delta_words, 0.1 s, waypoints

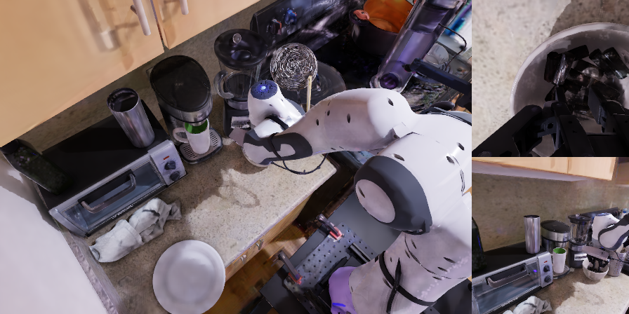R 101 938 519, 10 99 4, -72 4 70, 30. Camera 1006, 0 89 46, 100 0 0

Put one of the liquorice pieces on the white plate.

R right 14 down 11 away 1 cw 1 tipright 2 close 1
